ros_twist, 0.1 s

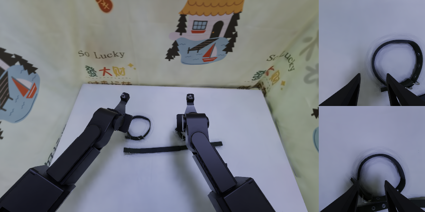R 454 -92 73, 39 -6 -92, -2 -100 6, 41. L 463 179 74, 37 -7 -93, -32 -94 -6, 42. Base. Camera 217 23 631, 50 1 -87, 0 -100 -1

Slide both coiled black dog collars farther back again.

right_twist: {linear: {x: 0.021, y: 0.075, z: -0.036}, angular: {x: 0.21, y: -0.09, z: -1.04}}
right_gripper: {position: 0.042}
left_twist: {linear: {x: 0.079, y: 0.022, z: 0.004}, angular: {x: -0.21, y: -0.15, z: 0.80}}
left_gripper: {position: 0.042}
cmd_vel: {linear: {x: 0.000, y: 0.000}, angular: {z: 0.00}}
